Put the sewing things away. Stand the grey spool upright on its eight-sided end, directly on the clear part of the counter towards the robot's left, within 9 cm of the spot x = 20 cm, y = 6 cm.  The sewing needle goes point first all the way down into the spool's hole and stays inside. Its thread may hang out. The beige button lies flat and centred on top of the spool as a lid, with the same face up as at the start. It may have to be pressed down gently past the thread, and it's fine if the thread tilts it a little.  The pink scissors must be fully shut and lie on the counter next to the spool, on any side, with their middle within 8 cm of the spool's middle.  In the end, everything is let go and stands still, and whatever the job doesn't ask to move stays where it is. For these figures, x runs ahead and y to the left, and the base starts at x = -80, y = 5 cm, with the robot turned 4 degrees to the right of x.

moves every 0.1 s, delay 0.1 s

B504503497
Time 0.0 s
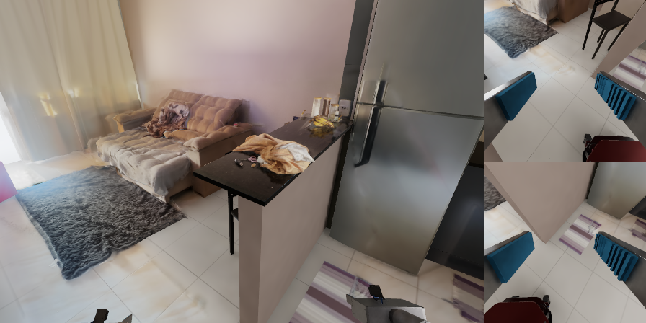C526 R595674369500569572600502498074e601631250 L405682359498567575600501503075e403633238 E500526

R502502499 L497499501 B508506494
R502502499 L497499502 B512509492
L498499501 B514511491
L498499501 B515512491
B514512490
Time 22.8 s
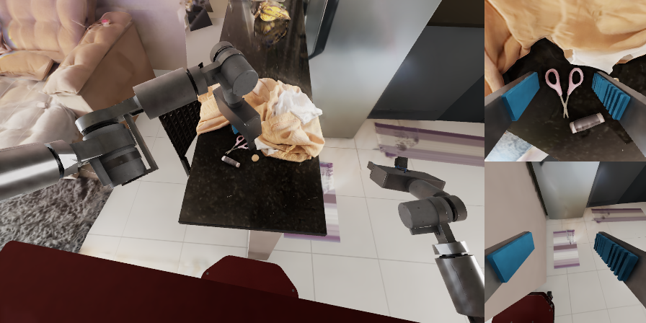C559 R615666344512569571598502482074e602624226 L501646357513599510561500420068e442576308 E510559

L499503500499500501500
L500503500
L500503500
L500503500
L500503500
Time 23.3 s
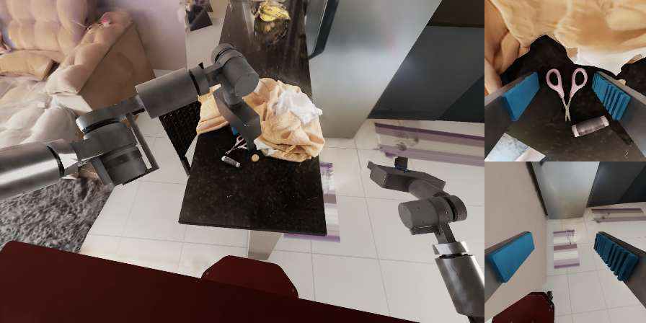C559 R615666344512569571598502482074e602624226 L501648357512599509561500421068e443575308 E510559

L500503500499500501500
L500504500
L501503500
L500502500
L500503500
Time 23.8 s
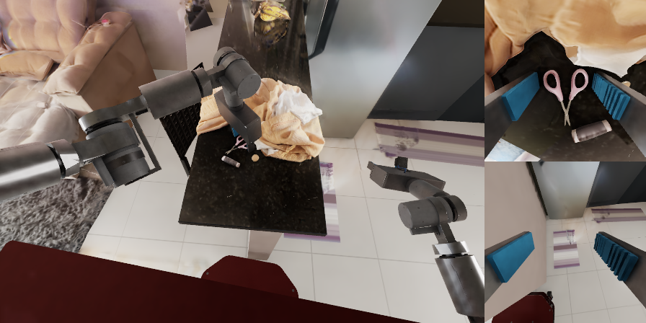C559 R615666344512569571598502482074e602624226 L501650357512599508561499421068e445575308 E510559

L500503500
L500503500
L500502500
hold
hold
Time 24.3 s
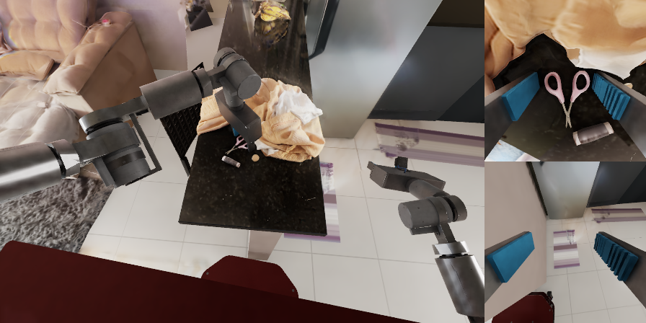C559 R615666344512569571598502482074e602624226 L501650358512599509560500420068e445575308 E510559

L500499500
L500498500
L499498499
hold
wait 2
L500499500500500501495
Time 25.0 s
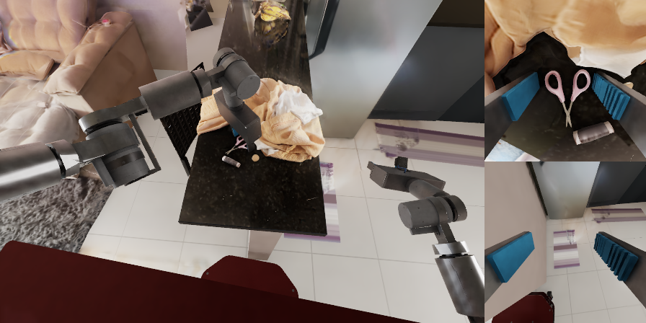C559 R615666344512569571598502482074e602624226 L501650358512599509561500421068e444575308 E510559

L500499500500499501495
L500499500500499500493
L500499500500500500493
L500499500500500500493
L500499500500500500493
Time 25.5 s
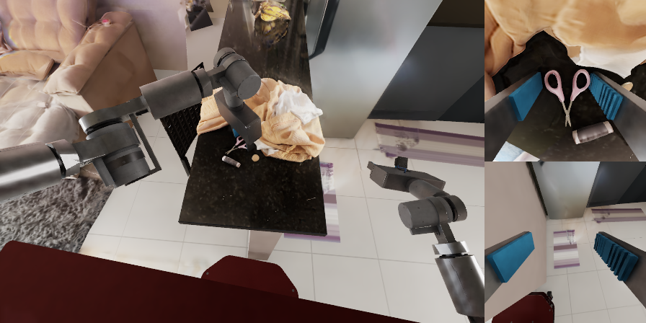C559 R615666344512569571598502482074e602624226 L501650357511599509561500421058e445575308 E510559

L500500500500500500493
L500499500500500500493
L500499500500500500493
L500500500500500500493
L500499500500500500493
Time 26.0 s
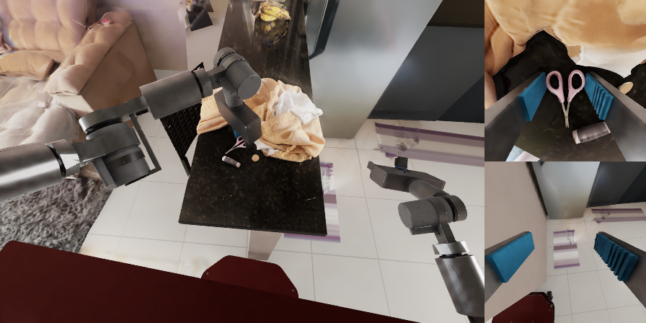C559 R615666344512569571598502482074e602624226 L501650357511599509561500421047e445575308 E510559

L500499500500500500493
L500500501500500500493
L500500500500500500493
L500499500500500500495
L500499500500500500495
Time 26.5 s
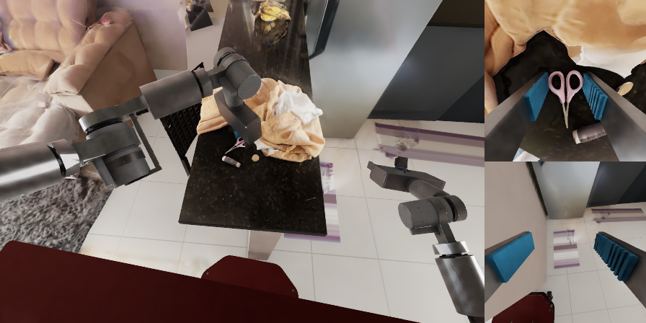C559 R615666344512569571598502482074e602624226 L501650357511599509561500421042e445575308 E510559

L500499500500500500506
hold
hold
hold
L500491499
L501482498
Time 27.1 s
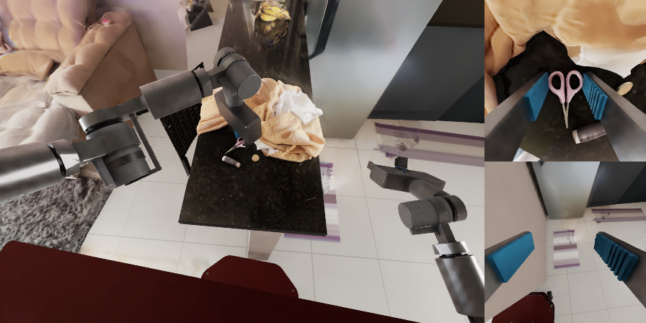C559 R615666344512569571598502482074e602624226 L501650357511599508561500421042e444575308 E510559

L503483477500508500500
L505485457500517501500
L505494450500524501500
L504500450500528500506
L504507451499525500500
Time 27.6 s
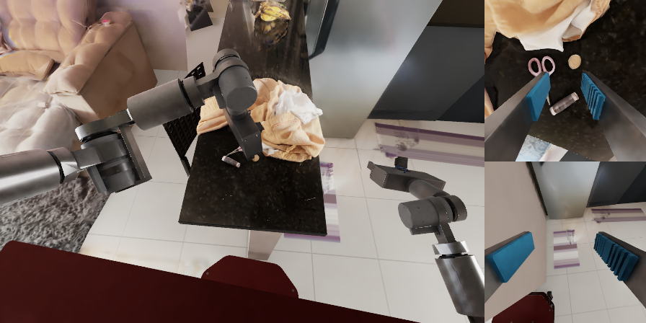C559 R615666344512569571598502482074e602624226 L504642340513599506536501407039e439582307 E510559

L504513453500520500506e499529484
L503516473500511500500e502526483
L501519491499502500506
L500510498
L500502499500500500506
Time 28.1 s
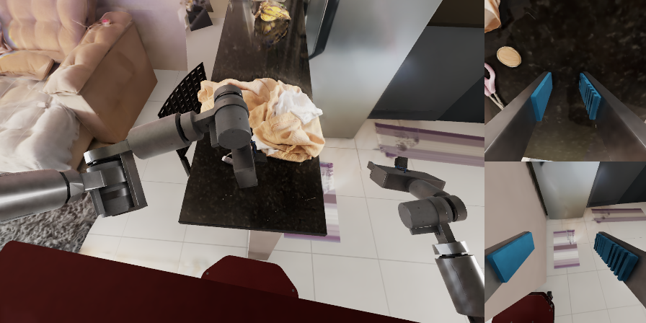C559 R615666344512569571598502482074e602624226 L505649324514599502513500401034e438593302 E510559

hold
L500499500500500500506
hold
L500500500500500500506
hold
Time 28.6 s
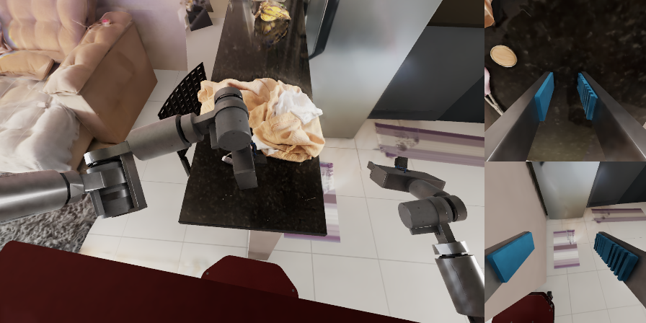C559 R615666344512569571598502482074e602624226 L505650324514599502513500401029e437593302 E510559

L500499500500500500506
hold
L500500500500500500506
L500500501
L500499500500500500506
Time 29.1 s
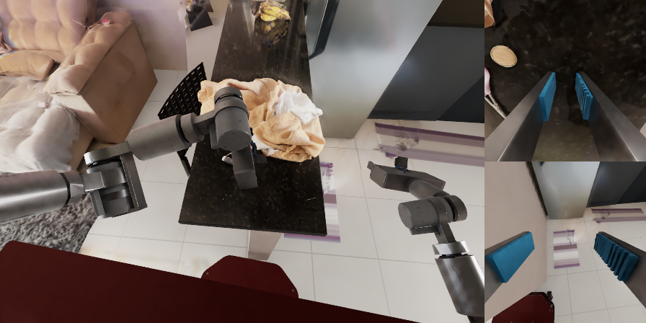C559 R615666344512569571598502482074e602624226 L505650324514599502513500401025e437593302 E510559

hold
L500500500500500500506
hold
L500499500500500500506
hold
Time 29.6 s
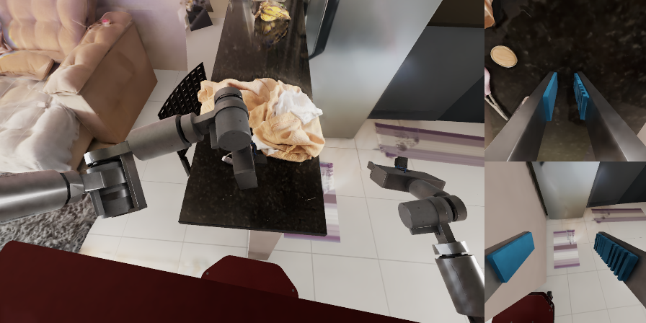C559 R615666344512569571598502482074e602624226 L505650324514599502513500401020e437593302 E510559

L500500501500500500506
L500500500
L500499500500500500506
hold
L500499500500500500506
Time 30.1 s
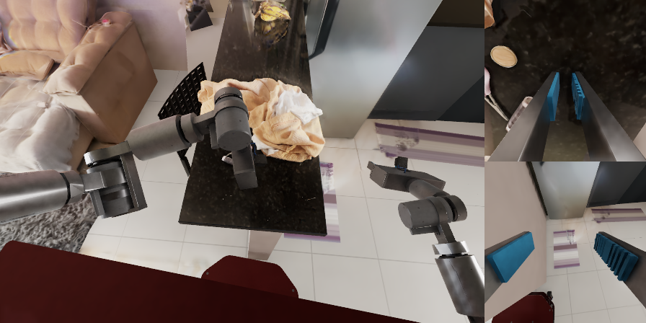C559 R615666344512569571598502482074e602624226 L505650324514599502513500401015e437593302 E510559

hold
L500500500500500500506
hold
L500499500500500500506
hold
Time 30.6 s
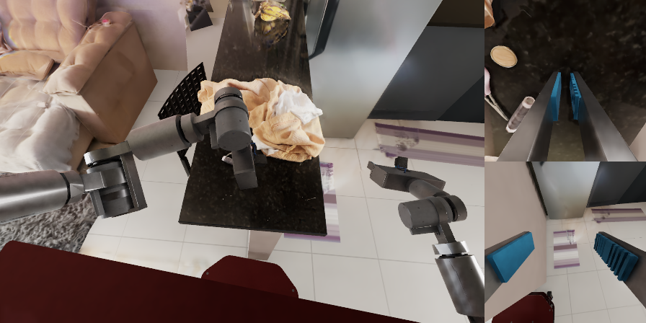C559 R615666344512569571598502482074e602624226 L505650324514599502513500401011e437593302 E510559

L500500500500500500506
hold
L500499500500500500506
hold
L500500500500500500506
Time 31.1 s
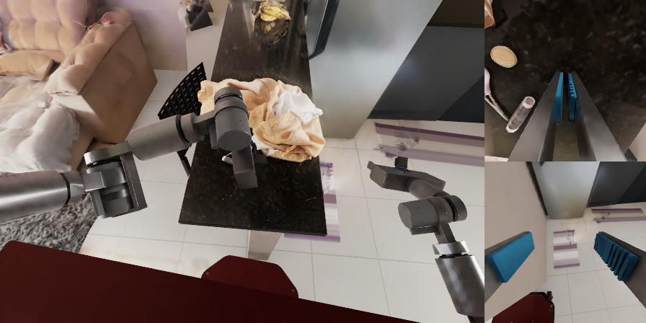C559 R615666344512569571598502482074e602624226 L505650324514599502513500401006e437593302 E510559

hold
L500499500500500500506
hold
L500500500500500500506
hold
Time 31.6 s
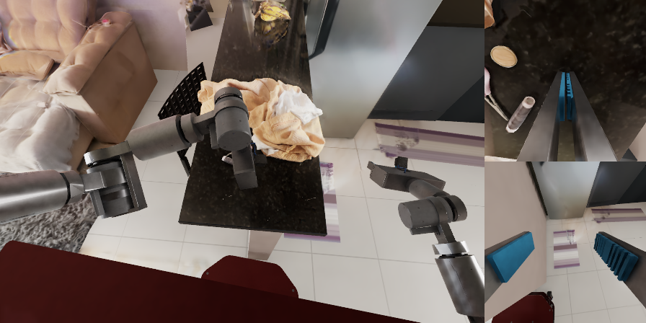C559 R615666344512569571598502482074e602624226 L505650324514599502513500401001e437593302 E510559

L500499500500500500506
hold
L500492500500500500514
L500484500500500500506
L499481516500494501509
L499480532499488501512
